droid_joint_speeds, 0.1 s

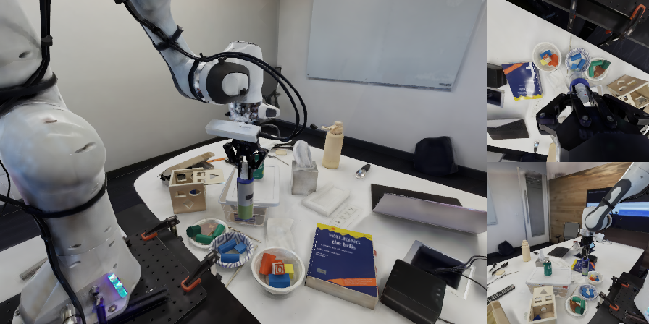R joints 4 -7 -8 -154 -2 146 -21, 405 -26 302, -2 0 -100, -30 95 1, 28. Camera -20 -459 646, 62 64 -45, 71 -70 -2

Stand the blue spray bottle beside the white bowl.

[-0.12, -0.02, -0.17, -0.08, -0.03, 0.04, -0.47, 1.00]
